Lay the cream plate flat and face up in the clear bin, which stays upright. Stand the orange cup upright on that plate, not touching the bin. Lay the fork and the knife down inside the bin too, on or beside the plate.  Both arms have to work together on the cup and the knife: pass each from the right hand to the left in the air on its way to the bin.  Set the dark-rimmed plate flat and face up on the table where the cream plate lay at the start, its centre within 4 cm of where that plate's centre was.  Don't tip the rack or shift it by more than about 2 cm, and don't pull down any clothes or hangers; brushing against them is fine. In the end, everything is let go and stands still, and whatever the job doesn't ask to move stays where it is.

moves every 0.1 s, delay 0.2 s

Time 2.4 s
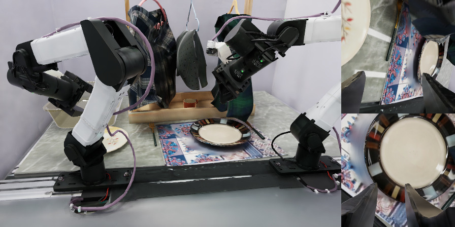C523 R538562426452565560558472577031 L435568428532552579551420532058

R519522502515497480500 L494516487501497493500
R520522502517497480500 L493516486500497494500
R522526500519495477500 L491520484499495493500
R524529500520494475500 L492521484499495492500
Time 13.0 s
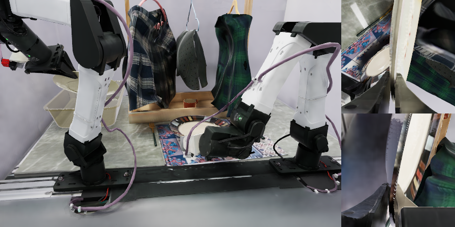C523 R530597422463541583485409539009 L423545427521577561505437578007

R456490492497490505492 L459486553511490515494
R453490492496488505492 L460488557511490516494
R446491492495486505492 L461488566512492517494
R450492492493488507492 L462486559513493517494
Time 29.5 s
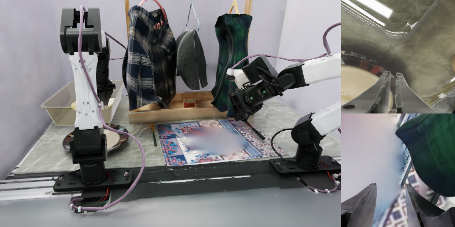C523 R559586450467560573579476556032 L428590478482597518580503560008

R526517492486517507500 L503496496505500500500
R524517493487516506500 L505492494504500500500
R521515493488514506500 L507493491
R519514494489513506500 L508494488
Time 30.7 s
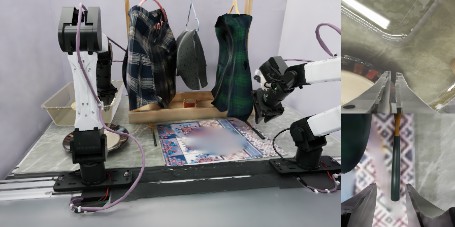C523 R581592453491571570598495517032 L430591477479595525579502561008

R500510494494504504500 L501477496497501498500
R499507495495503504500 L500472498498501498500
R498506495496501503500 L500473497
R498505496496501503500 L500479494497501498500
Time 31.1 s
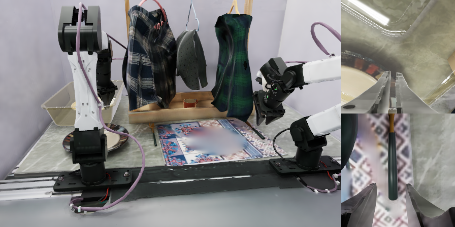C523 R582594452493573568599498513032 L430588478480595525580501561008

R498505496496501503500 L500484492496501498500
R498505496496501503500 L500486492497501499500
R498504496497501502500 L499487493497501499500
R498503497 L499487493
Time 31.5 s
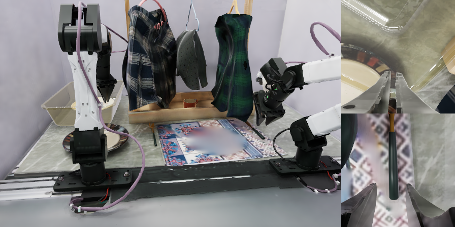C523 R582594452493574567599499512032 L430582479481595525580501561008

R499502497 L499485495
R499501498 L499486496
L499489495
L499492495
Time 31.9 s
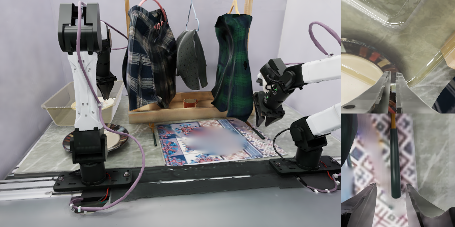C523 R582595452492575566599501511032 L430579478481595524580501561008

L499495494
L499496495
L499496496
L499496496
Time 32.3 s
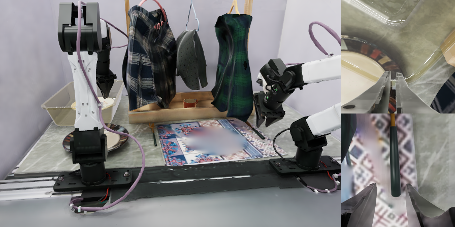C523 R582595451492575565599501511032 L430578478481595523580501560008

L499496497
L500497498
L500497499
hold
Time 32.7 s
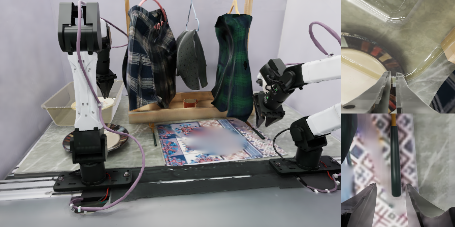C523 R582595451492575565599501511032 L431578477481596523580501560008

hold
hold
hold
L499506502
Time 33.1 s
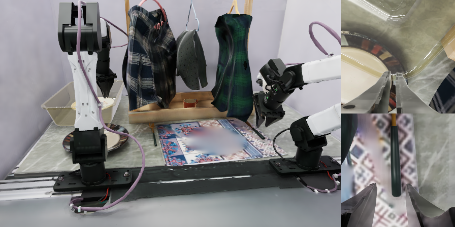C523 R582595451492575565599501511032 L431577477482596522580501560008

L498512503
L498523504
L498534504
L499541501
L499541501
L499531502
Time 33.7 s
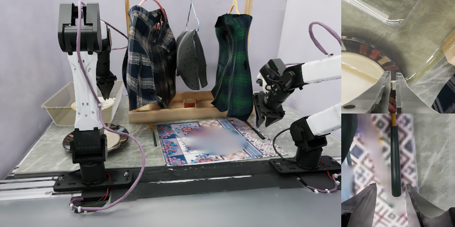C523 R582595451492575565599501511032 L431581477482596523581501559008

L500527502
L500524500
L503522495
L505519491
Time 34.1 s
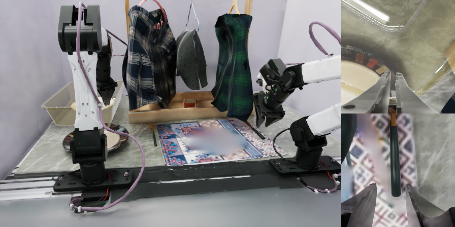C523 R582595451492575565599501511032 L431586478482595524581500559008

L506516489
L507512490
L507508491
L509506488
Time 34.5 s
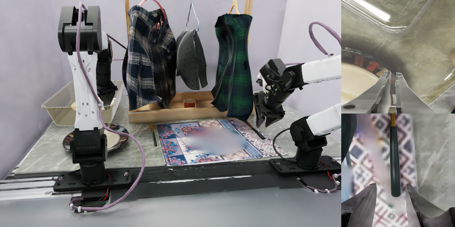C523 R582595451493575565599500511032 L431590476481596523581501559008

L510506485
L511507484
L512507482497499499500
L513508481496499499500
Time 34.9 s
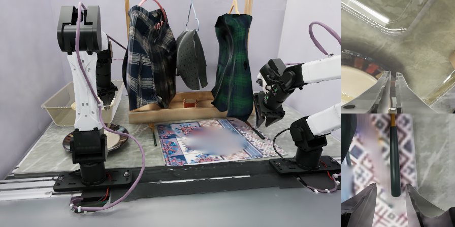C523 R582595451493575565599500511032 L431590476481595526581500559008

L512508482496499499500
L510509482495499498500
L509510483495499498500
L509510483495499498500
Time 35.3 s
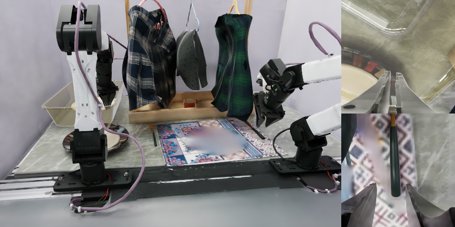C523 R582595451493575565599500511032 L432589476480594527580500559008

L509510483495499498500
L509510483494499498500
L508510484494499498500
L507510486494500498500
L506510487494500499500
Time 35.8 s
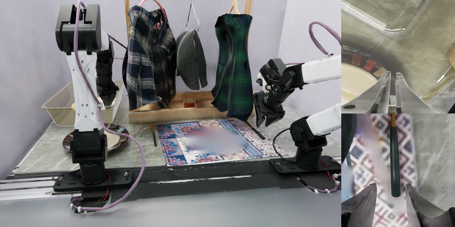C523 R582595451493575565599501511032 L432589475480594528580499560008

L505509487494500499500
L504506490495500499500
L502504493496500499500
L500503496
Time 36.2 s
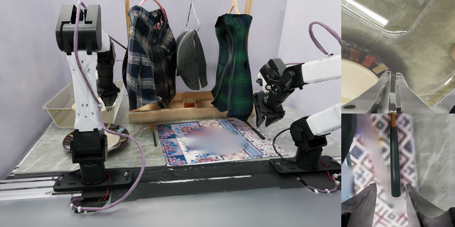C523 R582595451493575565599501511032 L434590473480595526580500560008

L500502497
L499502498
L499502499
hold
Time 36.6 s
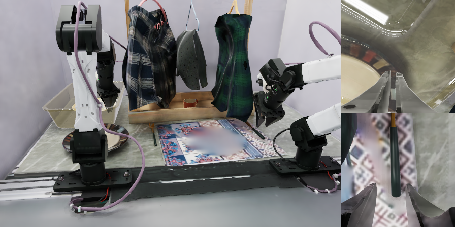C523 R582595451493575565599501511032 L434591472481595524580501560008

L499501501
L499501502
L499501502
L497498505
L495495507
L493483510
L491471513
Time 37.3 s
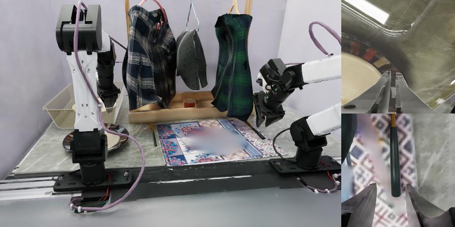C523 R582595451493575565599501511032 L434591472481596522580501560008

L492460514503500501500
L492454515506500501500
L484455511509501503500
L477458505510501503500
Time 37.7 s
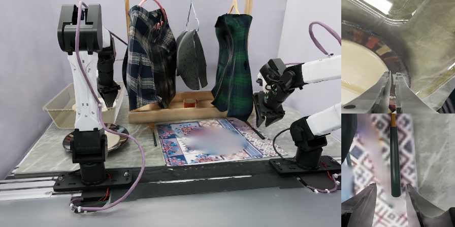C523 R582595451493575565599501511032 L435586471484597516580503560008

L466454490514502505500
L459444481519503507500
L465447473521505509524
L474459469520506511524
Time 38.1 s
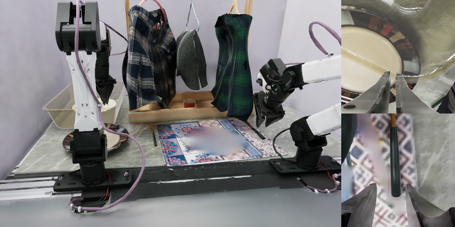C523 R582595451493575565599501511032 L431579466484598515580504560008

L482474471517507511518
L489488474516507512500
L491492478517506512500
L495494480519505513500
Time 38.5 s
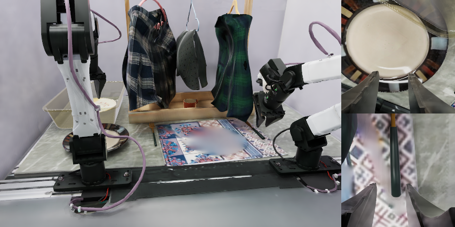C523 R582595451493575565599501511032 L427570450481595525583502556031

L493489497519503512500
L496491500519503512500
L499494499519504512500
L503501490519505513500
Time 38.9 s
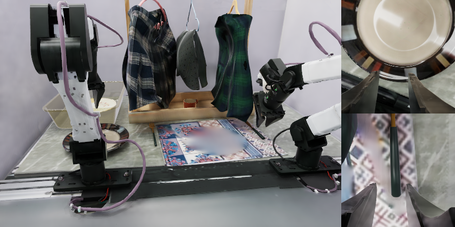C523 R582595451493575565599501511032 L430573437477592531585504552031

L499493498519503511500
L499493500520502510500
L500497499519501509500
L504505492519502509500
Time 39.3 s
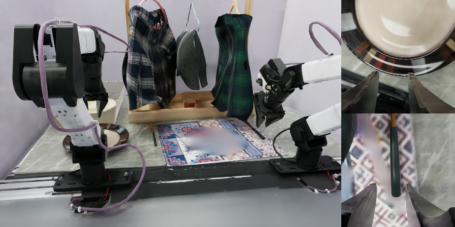C523 R582595451493575565599501511032 L434577428474589538589506545031

L506505490522504509500
L506506488522503508500
L501502496518500506500
L501501500517499504500
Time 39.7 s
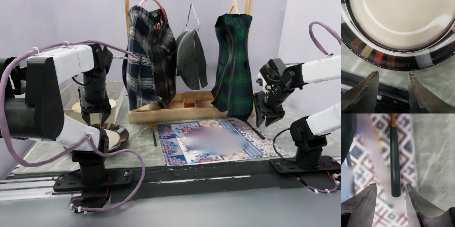C523 R582595451493575565599501511032 L438582420473583549593508537031

L501501505517498503500
L511503511519502502500
L517502517520503500500
L525498526520500498500
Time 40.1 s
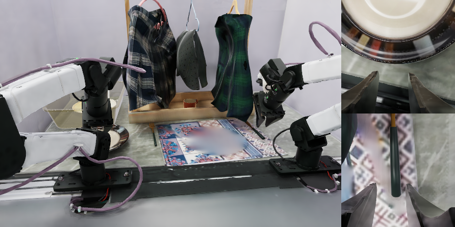C523 R582595451493575565599501511032 L441587415475577558596510528031

L532498530520498496500
L533496531518497495500
L540491538520496492500
L546486543523496488500
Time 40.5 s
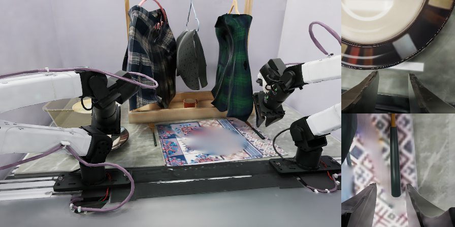C523 R582595451493575565599501511032 L448592416479573565598514516031

L553485545523497487500
L545485539521498487500
L546485540521497486500
L548485542521498486500
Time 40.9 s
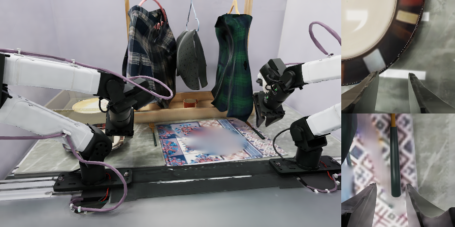C523 R582595451493575565599501511032 L457594422479569569598516514031

L553486544521499487500
L545486538519499488500
L542485538519499488500
L540482538520499486500
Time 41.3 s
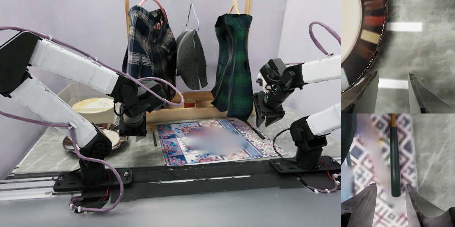C523 R582595451493575565599501511032 L465597428480565573598514514031

L538484538519499488500
L534485535518499490500
L530483532517498490500
L525481529516498491500
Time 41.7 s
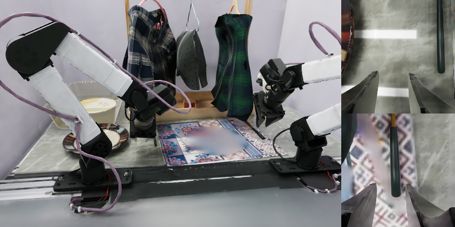C523 R582595451493575565599501511032 L473600434483561577599511513031

L521481527515498491500
L520481526515498491500
L518483525515497492500
L517485524514497493500
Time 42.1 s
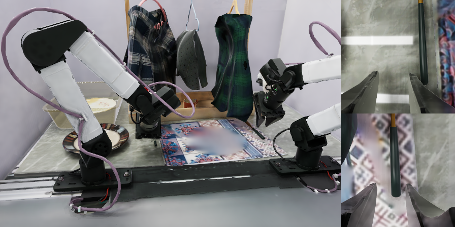C523 R582595451493575565599501511032 L477601437485559580599510511031

L515486523514497493500
L514484522513497492500
L512482520513497492500
L511480519512496492500
